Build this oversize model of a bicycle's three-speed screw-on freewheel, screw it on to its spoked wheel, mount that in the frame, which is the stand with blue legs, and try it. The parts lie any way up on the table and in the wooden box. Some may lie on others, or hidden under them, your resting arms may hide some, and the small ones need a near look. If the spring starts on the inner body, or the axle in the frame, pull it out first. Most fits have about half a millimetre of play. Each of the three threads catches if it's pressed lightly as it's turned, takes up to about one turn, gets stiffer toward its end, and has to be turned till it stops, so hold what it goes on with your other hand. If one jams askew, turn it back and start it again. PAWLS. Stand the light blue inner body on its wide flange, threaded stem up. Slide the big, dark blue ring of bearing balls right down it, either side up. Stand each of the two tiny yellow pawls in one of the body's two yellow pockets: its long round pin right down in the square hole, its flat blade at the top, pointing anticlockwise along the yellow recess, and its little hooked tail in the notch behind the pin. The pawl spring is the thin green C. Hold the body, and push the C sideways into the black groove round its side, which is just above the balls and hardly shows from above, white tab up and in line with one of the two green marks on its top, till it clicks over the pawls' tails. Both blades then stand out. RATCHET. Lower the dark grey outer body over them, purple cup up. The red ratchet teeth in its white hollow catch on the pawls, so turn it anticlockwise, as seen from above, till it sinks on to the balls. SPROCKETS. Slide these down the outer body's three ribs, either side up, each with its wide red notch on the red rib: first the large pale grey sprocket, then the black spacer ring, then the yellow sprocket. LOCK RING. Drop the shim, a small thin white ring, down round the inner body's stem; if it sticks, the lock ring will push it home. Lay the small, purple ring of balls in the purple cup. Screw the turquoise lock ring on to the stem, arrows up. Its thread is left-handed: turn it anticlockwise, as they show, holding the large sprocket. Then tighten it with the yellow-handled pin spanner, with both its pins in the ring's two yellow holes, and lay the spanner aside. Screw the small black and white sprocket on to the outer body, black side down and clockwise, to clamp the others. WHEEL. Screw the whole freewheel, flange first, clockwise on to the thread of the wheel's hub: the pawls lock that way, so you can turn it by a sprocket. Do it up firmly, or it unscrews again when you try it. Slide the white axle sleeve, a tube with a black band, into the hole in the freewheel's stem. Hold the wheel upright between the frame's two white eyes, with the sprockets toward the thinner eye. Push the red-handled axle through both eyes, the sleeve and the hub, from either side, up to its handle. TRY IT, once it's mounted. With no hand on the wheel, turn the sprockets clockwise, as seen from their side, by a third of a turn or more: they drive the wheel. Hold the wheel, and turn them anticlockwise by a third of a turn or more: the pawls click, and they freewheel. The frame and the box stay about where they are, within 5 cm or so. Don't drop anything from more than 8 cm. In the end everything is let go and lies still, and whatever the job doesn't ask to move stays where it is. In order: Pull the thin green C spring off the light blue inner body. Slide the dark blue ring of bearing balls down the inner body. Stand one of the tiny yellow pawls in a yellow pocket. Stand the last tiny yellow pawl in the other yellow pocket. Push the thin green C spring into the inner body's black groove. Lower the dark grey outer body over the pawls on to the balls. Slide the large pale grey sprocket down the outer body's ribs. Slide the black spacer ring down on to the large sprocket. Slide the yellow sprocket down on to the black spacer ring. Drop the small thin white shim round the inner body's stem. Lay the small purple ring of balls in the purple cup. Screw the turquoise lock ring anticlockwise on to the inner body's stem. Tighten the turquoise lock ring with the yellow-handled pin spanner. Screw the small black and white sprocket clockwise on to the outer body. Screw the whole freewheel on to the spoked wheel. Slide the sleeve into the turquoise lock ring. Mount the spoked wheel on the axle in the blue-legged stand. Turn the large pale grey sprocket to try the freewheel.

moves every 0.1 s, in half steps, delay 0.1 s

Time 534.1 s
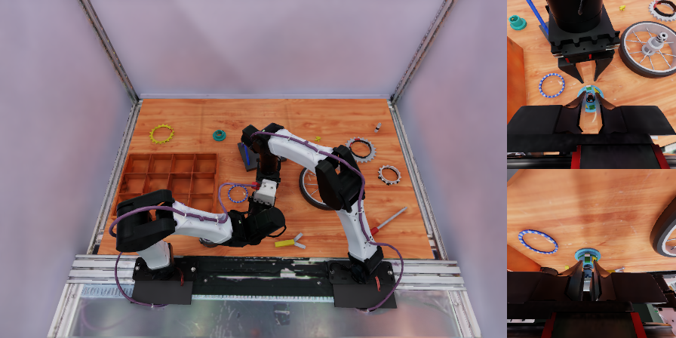C559 R509724357501600492599498490024 L508718348524543587596500473021

L497502500
hold
hold
hold
